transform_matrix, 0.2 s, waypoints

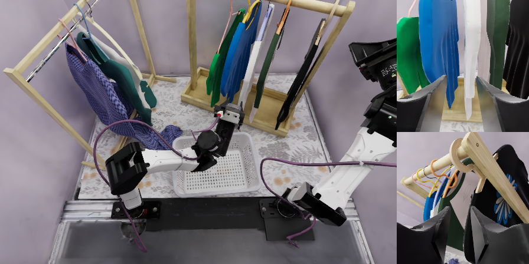R 285 -377 564, 100 1 8, 6 -76 -65, 29. L 290 -85 344, 88 -34 34, -35 -94 -1, 42. Camera -191 30 943, 52 2 -86, 0 -100 -2
right matrix: -0.056 0.055 0.997 0.285 -0.649 -0.761 0.006 -0.377 0.759 -0.647 0.078 0.564; gripper: 0.029
left matrix: -0.324 -0.353 0.878 0.290 0.109 -0.936 -0.336 -0.085 0.940 -0.013 0.341 0.344; gripper: 0.042

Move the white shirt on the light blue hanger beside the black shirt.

right matrix: -0.055 0.050 0.997 0.285 -0.645 -0.764 0.002 -0.377 0.762 -0.643 0.074 0.564; gripper: 0.030
left matrix: -0.309 -0.346 0.886 0.289 0.097 -0.938 -0.333 -0.101 0.946 -0.017 0.324 0.337; gripper: 0.043
